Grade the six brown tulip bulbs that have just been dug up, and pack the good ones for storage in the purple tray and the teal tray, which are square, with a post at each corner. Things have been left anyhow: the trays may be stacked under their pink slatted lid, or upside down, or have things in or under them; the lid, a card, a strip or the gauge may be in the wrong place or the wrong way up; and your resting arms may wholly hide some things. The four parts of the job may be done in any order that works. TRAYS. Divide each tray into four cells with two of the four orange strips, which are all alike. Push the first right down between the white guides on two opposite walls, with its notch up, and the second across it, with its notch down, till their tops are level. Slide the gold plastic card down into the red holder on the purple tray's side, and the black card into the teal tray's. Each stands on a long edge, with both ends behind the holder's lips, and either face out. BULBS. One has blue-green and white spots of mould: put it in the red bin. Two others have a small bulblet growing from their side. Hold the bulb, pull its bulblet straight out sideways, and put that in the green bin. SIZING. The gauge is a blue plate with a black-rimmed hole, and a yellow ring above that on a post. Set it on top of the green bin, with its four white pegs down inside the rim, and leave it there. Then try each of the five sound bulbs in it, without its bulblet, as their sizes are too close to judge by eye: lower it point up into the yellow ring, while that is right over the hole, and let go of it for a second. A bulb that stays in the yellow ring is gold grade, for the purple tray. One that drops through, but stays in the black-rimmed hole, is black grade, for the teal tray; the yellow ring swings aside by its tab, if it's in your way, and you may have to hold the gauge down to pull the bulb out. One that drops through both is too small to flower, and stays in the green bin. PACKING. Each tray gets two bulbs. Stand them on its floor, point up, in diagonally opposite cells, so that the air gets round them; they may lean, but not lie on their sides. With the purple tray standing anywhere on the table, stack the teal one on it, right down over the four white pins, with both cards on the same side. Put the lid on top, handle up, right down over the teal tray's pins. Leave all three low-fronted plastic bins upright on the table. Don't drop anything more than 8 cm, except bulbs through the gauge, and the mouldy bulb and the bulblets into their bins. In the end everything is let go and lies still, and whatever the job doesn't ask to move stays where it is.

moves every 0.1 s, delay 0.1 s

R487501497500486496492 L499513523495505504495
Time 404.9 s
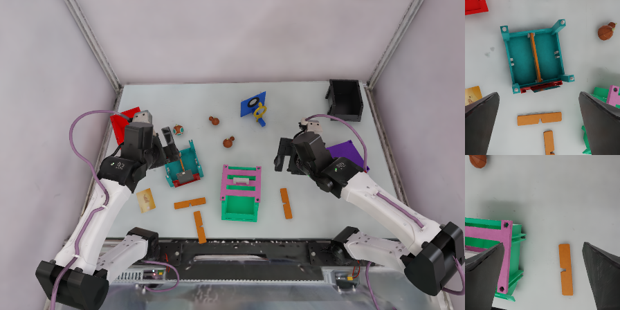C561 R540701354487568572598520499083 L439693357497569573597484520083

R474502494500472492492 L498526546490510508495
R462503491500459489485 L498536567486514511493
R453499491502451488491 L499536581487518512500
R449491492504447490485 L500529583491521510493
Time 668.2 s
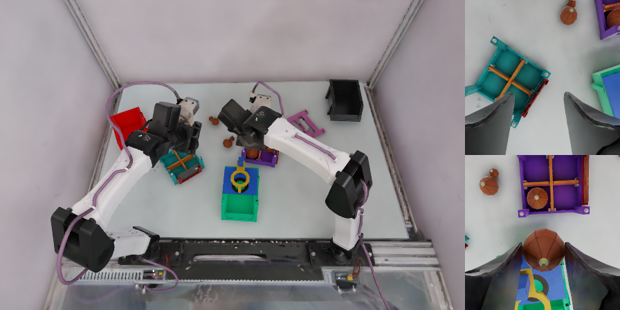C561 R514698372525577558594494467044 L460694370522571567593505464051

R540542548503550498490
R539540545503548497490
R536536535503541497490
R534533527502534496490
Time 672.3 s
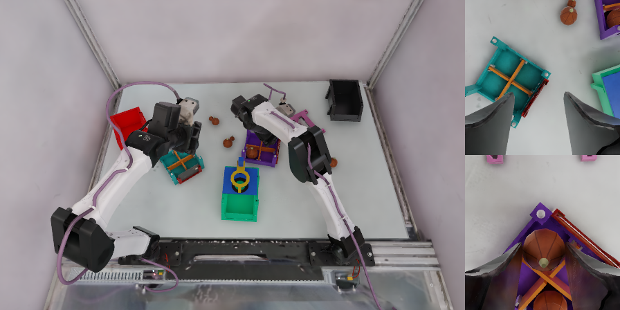C561 R533732397560575527546495411044 L460694370522571567593505464051

R500517499
R501516498
R501513498
R501511498
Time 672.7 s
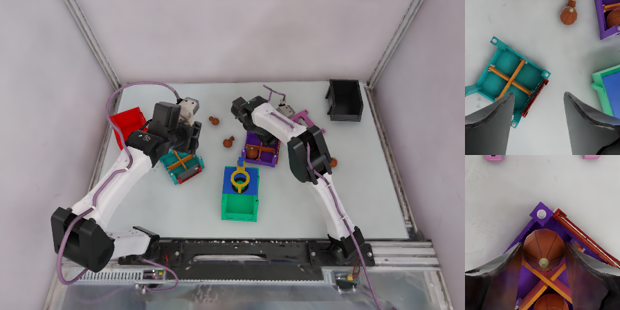C561 R533733397560575527546495411044 L460694370522571567593505464051

R501511498
R501511498
R501509498
R500506499
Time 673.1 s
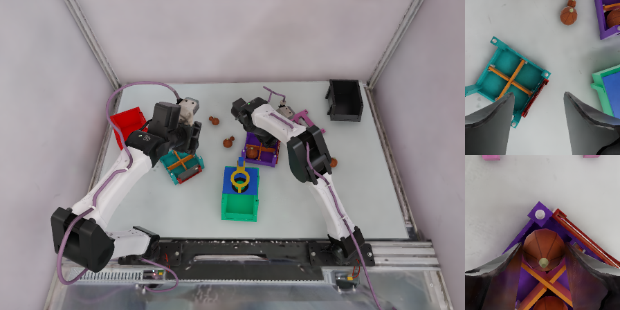C561 R533735397560575527546495411044 L460694370522571567593505464051

R500503499
hold
hold
hold
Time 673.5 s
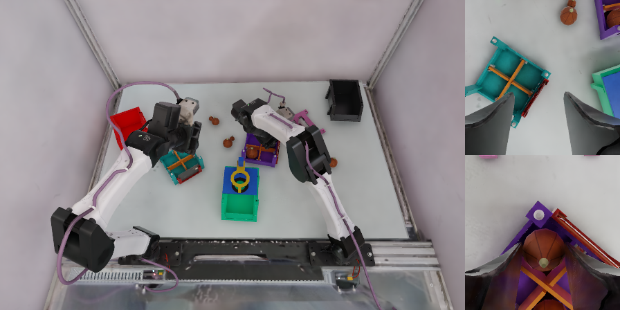C561 R533736397560575526546494411044 L460694370522571567593505464051

hold
R499500500500500501514
R500500500500500501508
R499499500500500501507
hold
